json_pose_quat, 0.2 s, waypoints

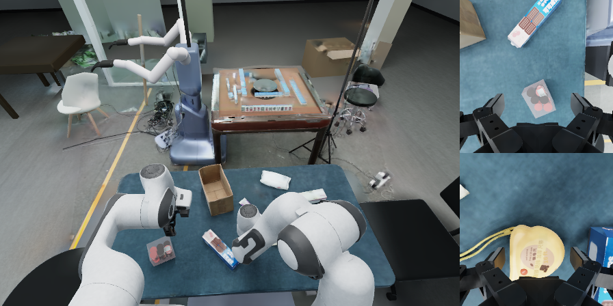R 366 -30 26, -1 0 -100, -71 70 1, 85. L 332 256 323, 2 -1 -100, -100 -1 -2, 85. Camera -87 25 1148, 70 2 -72, 2 -100 -1
{"right": {"position": [0.366, -0.030, 0.026], "rotation": [0.004, 0.388, -0.922, -0.001], "gripper": 0.085}, "left": {"position": [0.332, 0.256, 0.323], "rotation": [0.004, -0.710, 0.704, -0.010], "gripper": 0.085}}

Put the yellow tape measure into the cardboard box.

{"right": {"position": [0.367, -0.030, 0.019], "rotation": [0.004, 0.391, -0.920, -0.001], "gripper": 0.045}}
